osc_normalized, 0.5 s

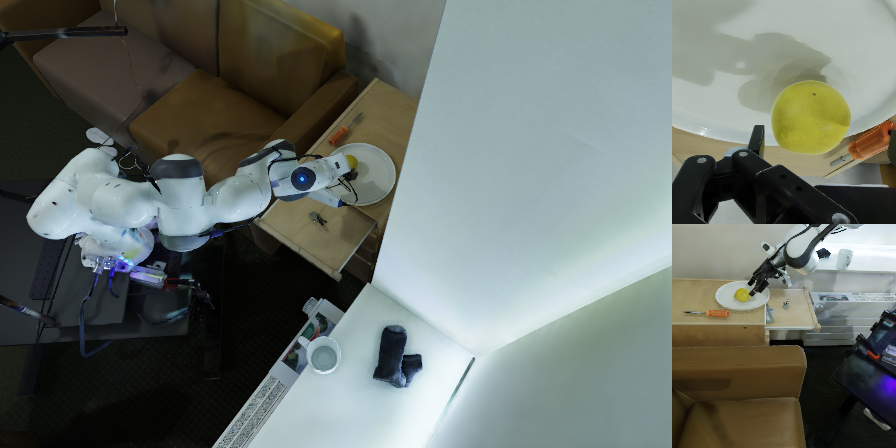R 691 266 102, 36 60 -71, -85 52 0, 88. Camera 626 -601 1354, 2 46 -89, 100 -6 -1

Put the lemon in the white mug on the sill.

[0.028, 0.048, -0.060, 0.000, 0.000, 0.000, -1.00]
